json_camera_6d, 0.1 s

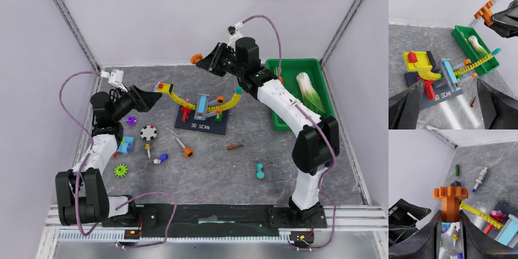R 27 -231 858, -70 -46 54, 61 2 80, 22. L -147 -128 871, 64 -67 36, 60 16 -78, 71. Camera 948, -4 -48 -88
{"right": {"position": [0.027, -0.231, 0.858], "rotation": [0.376, -0.888, -0.265, 0.605, 0.019, 0.796], "gripper": 0.022}, "left": {"position": [-0.147, -0.128, 0.871], "rotation": [-0.473, -0.721, -0.507, 0.601, 0.157, -0.784], "gripper": 0.071}}

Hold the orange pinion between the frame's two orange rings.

{"right": {"position": [0.029, -0.200, 0.816], "rotation": [0.464, -0.861, -0.208, 0.636, 0.160, 0.755], "gripper": 0.006}, "left": {"position": [-0.119, -0.142, 0.867], "rotation": [-0.507, -0.785, -0.356, 0.549, 0.025, -0.836], "gripper": 0.072}}
